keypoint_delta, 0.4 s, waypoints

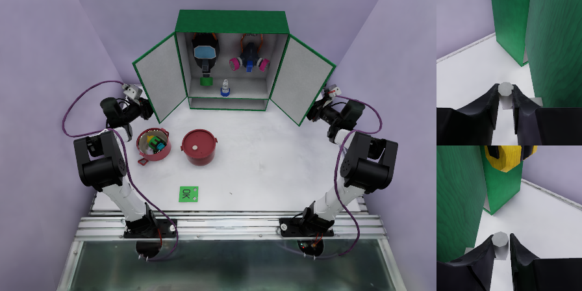R 375 686 587, -60 9 79, 80 -1 61, 17. L -287 681 601, 61 8 79, 79 1 -61, 16. Camera 850, 0 87 49, 100 0 0

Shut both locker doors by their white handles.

R376502432526498524523498511 L618500436482500516486500506
